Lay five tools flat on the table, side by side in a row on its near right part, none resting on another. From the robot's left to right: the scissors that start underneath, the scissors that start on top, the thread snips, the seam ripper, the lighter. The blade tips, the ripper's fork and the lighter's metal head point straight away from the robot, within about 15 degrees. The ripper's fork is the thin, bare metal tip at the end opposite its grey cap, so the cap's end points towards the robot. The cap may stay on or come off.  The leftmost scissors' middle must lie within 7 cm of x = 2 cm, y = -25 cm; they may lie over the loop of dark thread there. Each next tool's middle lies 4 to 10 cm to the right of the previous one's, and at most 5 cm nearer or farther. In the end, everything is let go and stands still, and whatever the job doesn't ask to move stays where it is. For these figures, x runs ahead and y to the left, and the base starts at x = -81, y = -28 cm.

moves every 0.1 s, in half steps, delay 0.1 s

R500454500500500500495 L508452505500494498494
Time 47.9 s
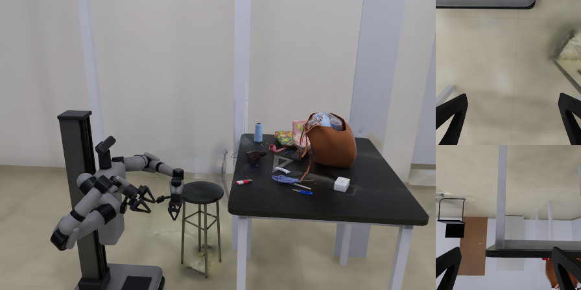C520 R430710629579561494506502600089e342726595 L441783732497600494505506600090e387721799

R500406500500500500495 L519408513502486496494
R504382502498500498493 L531382518503484490490
R504386506496500500495 L527386518503484492493e503352508
R502386506496500500493 L523388518504484494490e498348500
R507386508502496494495 L528374522506482494494
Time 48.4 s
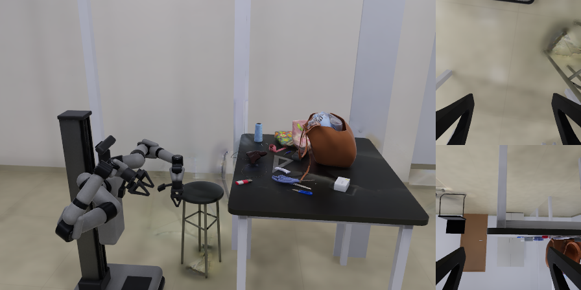C520 R429687629580559494506502600079e350713591 L444761734500600495494505600075e387703801

R508436501502498504500 L521414512504488494500
R502472500497502508500 L513464507502496496500
R500442500498502500495 L511446509502492498494
R500442496498502502495 L508448503498492500494
R502416498502500496500 L519416509500488496500
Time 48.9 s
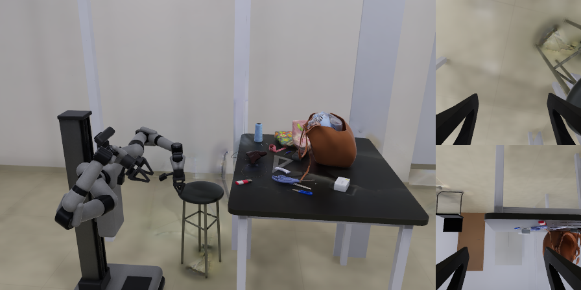C520 R430673629580560496505501600072e351699591 L448745737503600497486503599066e387683801

R500440500496502504500 L515440507502492496500e500420496
R504420500500500496495 L521418510502488494494e498406494
R500440500498502500495 L517436509502492496494
R498462498496504506500 L516456505502496496500
R500438500498500500500 L515440509502492498500
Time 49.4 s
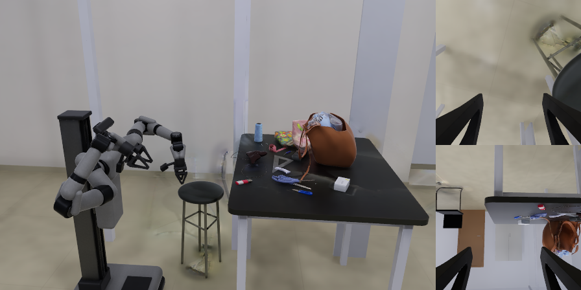C520 R430659630580560496504500600067e352686591 L451731738507600499480503598058e386666801

R500440496498502502500 L508448505500492498500e500432498
R504418498500500496495 L517420515502488496493e496410496
R500440500496502504495 L515440511502490498493
R502418500500500496500 L523414514504488494500
R500440500498502500500 L515440509502492496500
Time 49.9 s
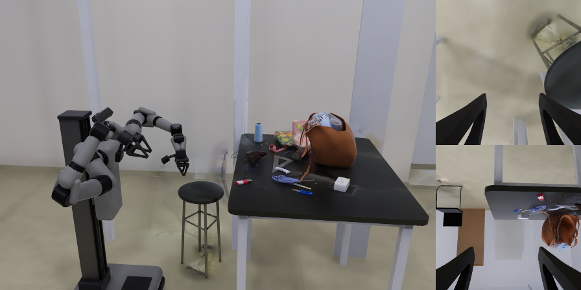C520 R430646630580559496504500600062e351673591 L453718739508600499474503596051e386653800

R498462496496504506500 L508466505
R502442500498500500495 L515440509502492498494
R500442496498502502495 L510446505500492498494
R502416498500500496500 L519416511502488496500e498416494
R500438502496502502500 L513440509504492498500
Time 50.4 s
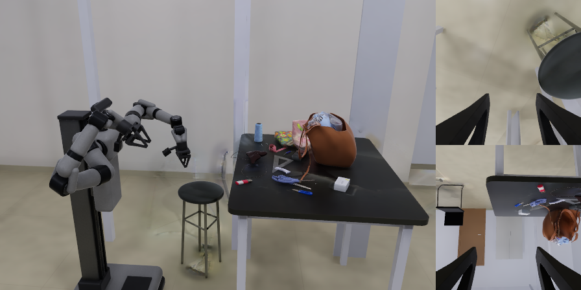C520 R430634629580560496505500600058e351661591 L455707741509600501468502595045e386641800

R502418500500500496495 L527410510503490492494
R500440500498500500495 L518436505502492494494
R500462496496504506500 L510464505
R502442502498502500500 L515440511502492498500
R500442496498502504500 L510446505500492498500
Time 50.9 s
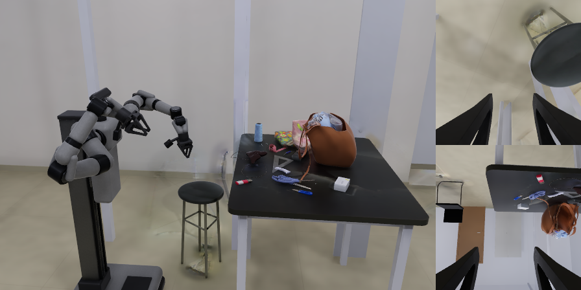C520 R430622630580561496504501600053e351647591 L458694743511599504462501592039e386626800

R502416498502500496495 L519416509502490496493
R498438500496502504495 L513440509502492498493
R502420500500500496500 L519418511504490496500e502422494
R500440500498502500500 L515440509504492496500e504430494
R498460496496504506500 L518454505502496494500
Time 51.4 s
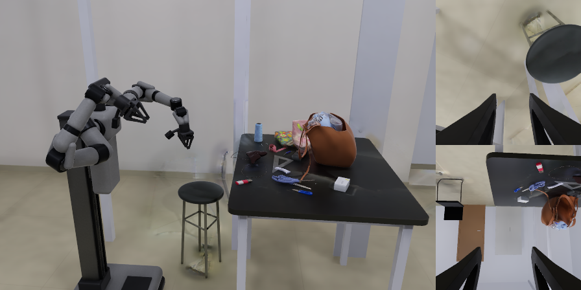C520 R430608629581559496505500600049e352636591 L460681745512599506455500589032e387614800

R502440500498500500495 L519434507502492496494
R500440496498502502495 L512446505500492498494
R502416500500500496500 L517420511502490496500
R498438502496502504500 L515440509502492498500
R498462498496504504500 L508466505
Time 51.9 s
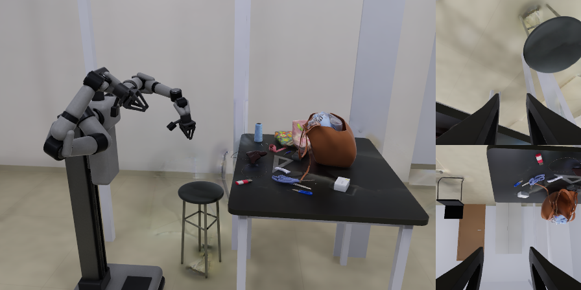C520 R430594630581559496505500600044e351623591 L463667746514599508450501587026e387602799

R500486498496504506500 L504486502e504476496
R500488496e504496500 L500494502
R500494496e506506498 L504498502
R502496496e508510497 L506500502
R502496498e510512497
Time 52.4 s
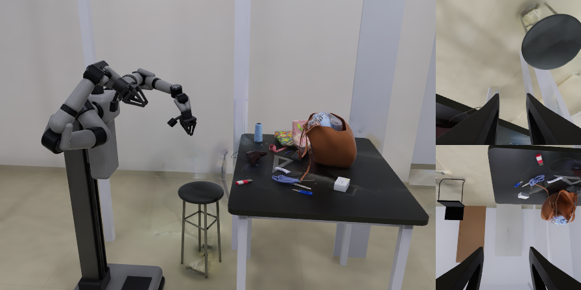C520 R430593630579561495505502600044e350618591 L464664746514599509450500586026e388597799

Re510514497
Re510514497
Re510514497
Re510514497
Re510514497
Re510516497
B505501499
B510502499
B515502500
